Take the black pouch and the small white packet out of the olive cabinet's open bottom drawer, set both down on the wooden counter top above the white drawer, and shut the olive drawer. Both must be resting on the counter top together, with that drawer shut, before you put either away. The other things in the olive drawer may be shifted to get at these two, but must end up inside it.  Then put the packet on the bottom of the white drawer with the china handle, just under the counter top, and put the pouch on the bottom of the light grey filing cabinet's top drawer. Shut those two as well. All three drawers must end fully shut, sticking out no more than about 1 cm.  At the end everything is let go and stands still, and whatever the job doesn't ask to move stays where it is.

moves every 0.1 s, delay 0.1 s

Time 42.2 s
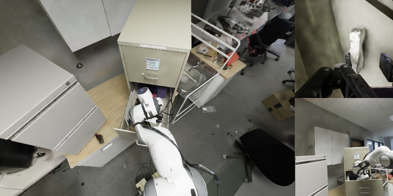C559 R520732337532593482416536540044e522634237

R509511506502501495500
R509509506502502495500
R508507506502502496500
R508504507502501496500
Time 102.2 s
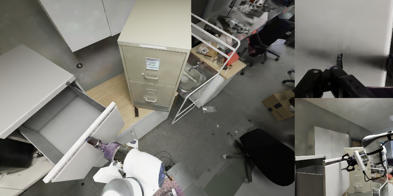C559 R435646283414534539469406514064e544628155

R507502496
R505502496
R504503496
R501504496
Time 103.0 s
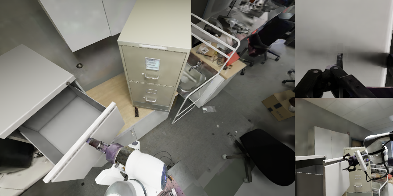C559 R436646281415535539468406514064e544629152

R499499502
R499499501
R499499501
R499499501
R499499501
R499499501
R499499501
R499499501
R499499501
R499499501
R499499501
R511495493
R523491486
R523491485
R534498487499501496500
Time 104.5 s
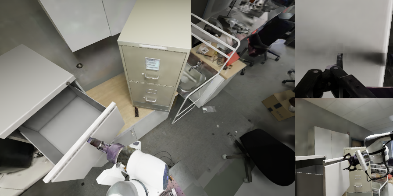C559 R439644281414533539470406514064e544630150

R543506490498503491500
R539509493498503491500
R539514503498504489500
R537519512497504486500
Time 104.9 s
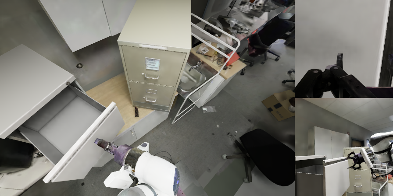C559 R449644280418539541464408516064e545633146

R539524521496505483500
R530519518497504487500
R527517522497504487500
R526517525497504486500
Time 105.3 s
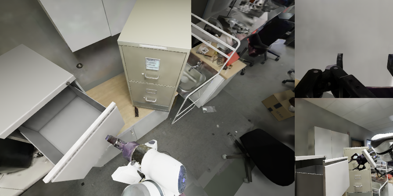C559 R459650285426551544453414520064e541633145

R529519530497505484500
R522515525497504488500
R522516527497503488500
R522519529497503487500
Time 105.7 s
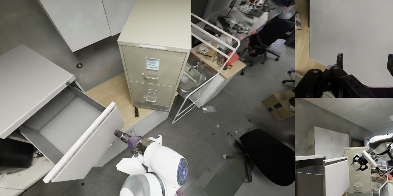C559 R466655293435560547444421524064e537631149

R525521533497504485500
R520517527497503487500
R519518528498502487500
R519520530498502487500
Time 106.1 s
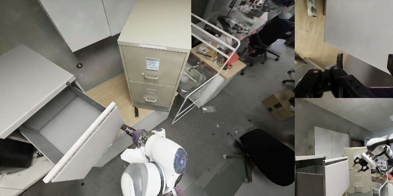C559 R474662302445569548435429528064e533627155

R522523533498503486500
R518518528498502488500
R518519531499502488493
R518520533500502487493
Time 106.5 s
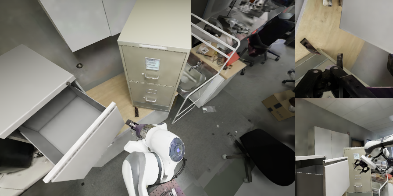C559 R480668310454575547429437531060e530624162

R520524537500502486494
R516519531500502489500
R515521533500501490500
R515522535501501489500
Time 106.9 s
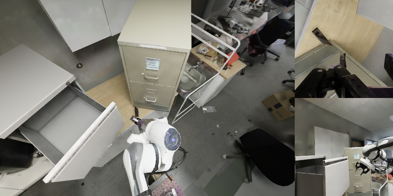C559 R486676318463580547423445533057e528622170

R517525538501500488500
R513520531501500490500
R511522533500499490500
R511523534500499490500
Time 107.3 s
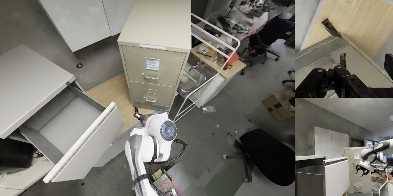C559 R490683326470583547419452533057e528620179

R512527537500498489500
R509522532501499491500
R508524533500498491500
R507526534500498491500
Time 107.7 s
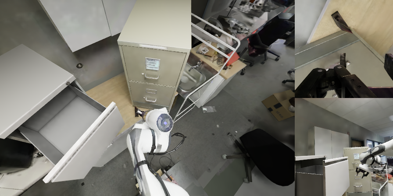C559 R494690334476586546415459533057e528619188

R507529537500497490500
R505524531501497492500
R503526532501497493500
R501528533500496493500
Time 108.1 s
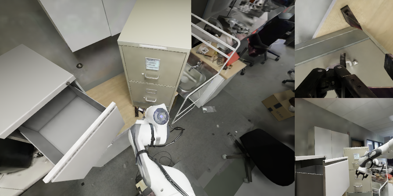C559 R497699342481588544412465531057e529620199

R501532535500496492500
R499525530500496493500
R497528531500495494500
R495530531500494494500
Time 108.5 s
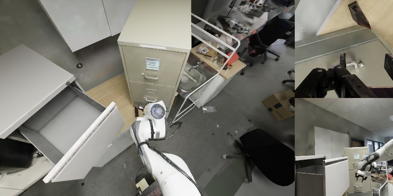C559 R498708349486589542409472529057e531621210

R494534533500494493500
R494528528500495495500
R490530528500494495500
R487532528500493495500
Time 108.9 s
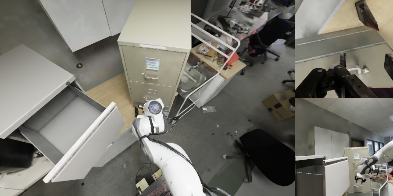C559 R498718356488591540406477525057e533625221

R484535530500492495500
R485529525500493496500
R483531525500492496500
R482533525500491496500
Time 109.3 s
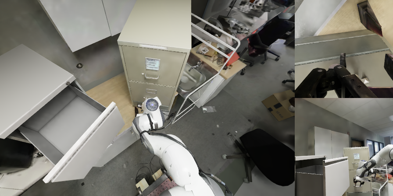C559 R495728362489592537404480520057e534630231

R479537526500490495500
R482530522500491496500
R480532521500490496500
R478533520500489496500
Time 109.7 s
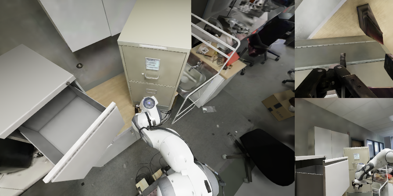C559 R491738366488593534403482515057e533636240

R476535520500487495500
R478530518501488496500
R479528516501488496500
R481524514501489497500
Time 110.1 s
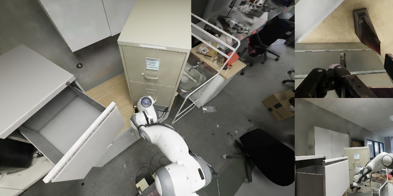C559 R485748370486594531402483506057e532643248

R483520512501490497500
R485517510501491497500
R486514509501491497500
R488511507502492497500
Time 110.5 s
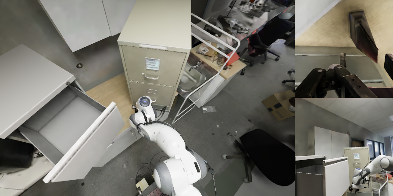C559 R481754372484594530401483502057e532647252

R489510506502492497500
R489509505502493496500
R489508505501493497500
R489508505501493497500
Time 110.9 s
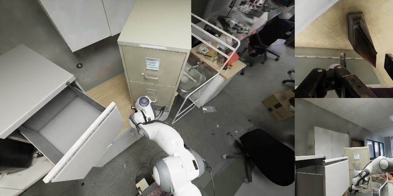C559 R480756373484594529401483500057e531649254

R491507504501493497500
R493505503501494497500
R493503502501495497500
R494501501501495497500
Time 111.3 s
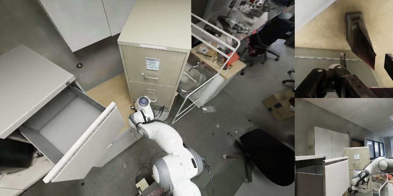C559 R479757374483594529401483498057e531650255

R494500501501495497500
R494500501501495497500
R495501500501496497500
R498501500501497497500
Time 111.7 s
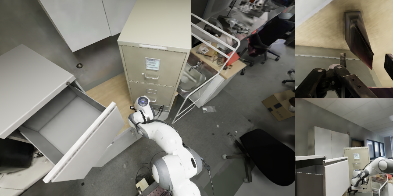C559 R478757374484594529401484495057e531651255

hold
R503501500
R503500500
hold
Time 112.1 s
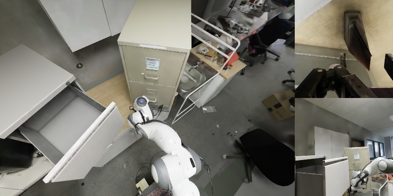C559 R477758374485594530401486493057e530651256

hold
hold
hold
R497514503500501499500
R495527507500501498500
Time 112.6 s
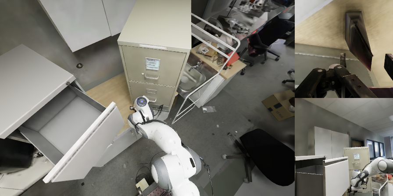C559 R478759374486594530401488493057e529652257

R493534510500501497500
R492537512
R492533514501502499500
R493527514
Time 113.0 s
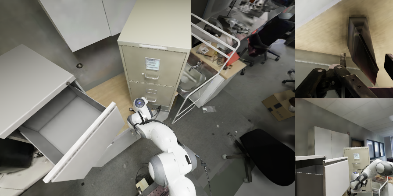C559 R477768375489595528401491491057e526656259

R494521514502503500500
R495513512502503501500
R495510511502503501500
R496509509502503502500
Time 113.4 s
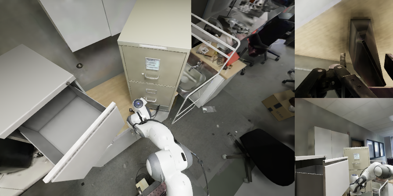C559 R476773377490596528401493491057e524661262

R496510508502503502500
R497510508502503502500
R496511508502502502500
R496510508502502502500
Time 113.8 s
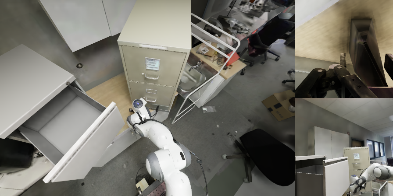C559 R476776378491596528401493492057e524663263

R496507507502502502500
R496504507502502502500
R497502506502502502460
R497501505502502502460
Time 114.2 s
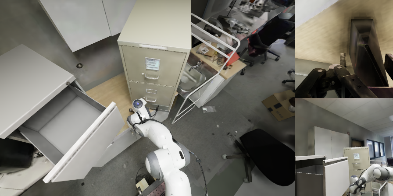C559 R475777379491596528401493492054e524665264

R498501505502502502460
R498501504502502502460
R498502503502502502465
R499502502501502501473
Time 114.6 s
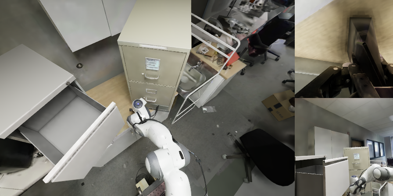C559 R475777380490595529401492492024e524665264

R499503501501502501477
R499503500500501500478
R499503500500500500478
R499503499
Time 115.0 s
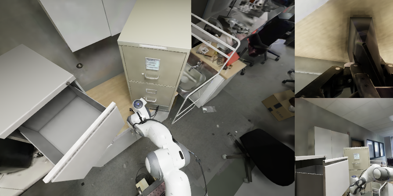C559 R475777380490595530401491494023e524665263

R499502499
R499502499
R499502499
R499502499
R499502499
R499502499
R499502499
R499502499
R499502499
R499502499
R499502499
R501487498500500500490
R504471498501499500490
R507455491508496501490
R511439484514492501490
R518427472518489500490
R525421461520488498490
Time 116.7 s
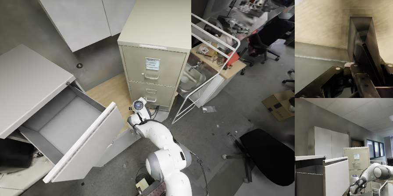C559 R474767382485590542401490488023e525659260

R525439461514491497490
R527437457514492496490
R526432456515492497490
R526423456518492497490
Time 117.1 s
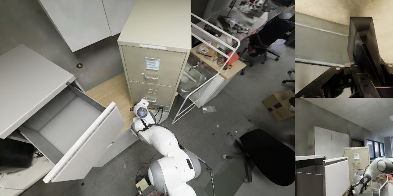C559 R478748376481579558403494476023e527644249

R522439462512495497490
R522436461512496497490
R520431462513497498490
R520422462515497498490
